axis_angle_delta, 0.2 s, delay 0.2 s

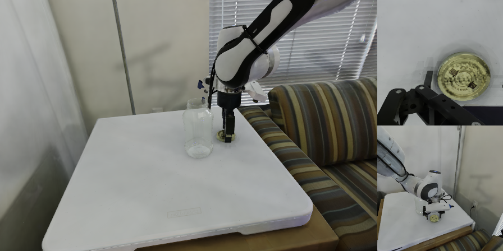R 725 -59 11, 1 0 -100, -70 71 0, 88. Camera 305 473 422, 66 -57 -48, -67 -74 -4

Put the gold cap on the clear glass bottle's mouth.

position: 0.2 0.0 -0.2; rotation: -0.70 -0.64 0.30 0.3; gripper: 8.8
